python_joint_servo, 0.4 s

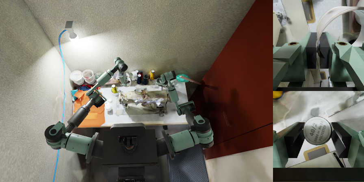R joints 140 -85 -92 -84 3 114 36, 582 -289 108, 35 -13 -93, -34 -94 0, 37. L joints 11 104 -59 -45 -44 106 -136, 558 51 182, -2 -11 -99, 99 -17 0, 3. Camera -187 -37 1428, 48 -1 -88, -3 -100 -1
right.servo_j([2.451, -1.491, -1.598, -1.466, 0.047, 1.986, 0.627])
right.gripper.move(0.037)
left.servo_j([0.185, 1.820, -1.035, -0.791, -0.768, 1.857, -2.370])
left.gripper.move(0.003)

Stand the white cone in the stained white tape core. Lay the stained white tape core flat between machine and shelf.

right.gripper.move(0.031)
left.servo_j([0.301, 1.857, -0.983, -0.721, -0.709, 1.695, -2.332])
left.gripper.move(0.000)
